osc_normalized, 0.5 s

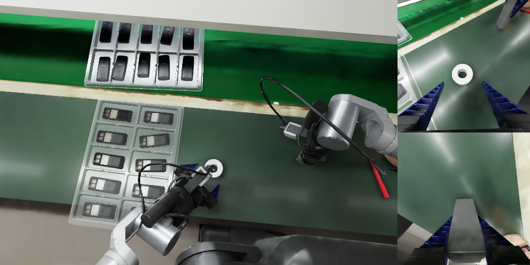R 306 -110 66, -7 -12 -99, 87 -49 0, 51. L 205 229 60, 58 -47 -67, -64 -77 0, 94. Camera 126 251 876, 26 2 -96, 9 -100 0

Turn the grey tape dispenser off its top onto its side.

[0.001, -0.001, -0.011, -0.009, 0.007, 0.001, -0.38, 0.002, -0.001, 0.002, 0.000, 0.000, 0.000, -0.82]
